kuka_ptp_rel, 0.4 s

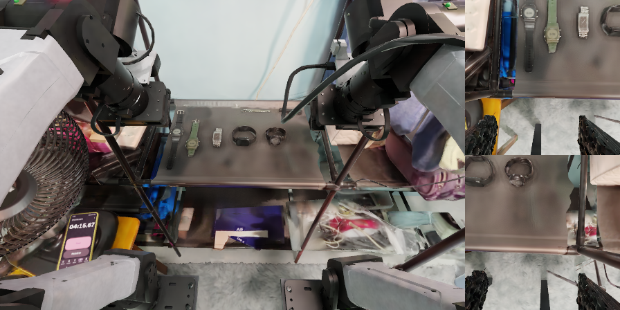R joints 8 65 75 -70 4 6, 258 -165 252, 48 0 -88, 0 -100 0, 61. L joints -5 65 75 -70 -2 -5, 258 177 254, 49 0 -87, 0 -100 0, 59. Camera -88 7 573, 63 2 -77, 3 -100 -1

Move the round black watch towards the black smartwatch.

END
